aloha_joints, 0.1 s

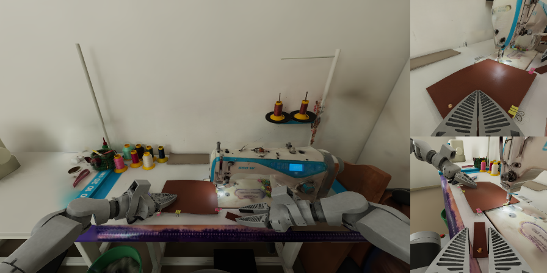R joints -85 -52 -2 -112 26 -18 51, 303 -115 32, 35 79 -51, 91 -41 -1, 40. L joints 82 42 2 -105 -24 19 -39, 401 160 20, 60 -66 -44, -75 -67 -1, 0. Base. Camera -124 24 583, 89 0 -45, 0 -100 0
[1.423, 0.739, 0.031, -1.829, -0.418, 0.328, -0.689, 0.00, -1.489, -0.904, -0.029, -1.957, 0.449, -0.315, 0.894, 0.34, 0.000, 0.000, 0.000]

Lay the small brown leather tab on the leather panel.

[1.422, 0.742, 0.035, -1.826, -0.417, 0.336, -0.690, 0.00, -1.481, -0.897, -0.041, -1.944, 0.441, -0.304, 0.893, 0.35, 0.000, 0.000, 0.000]
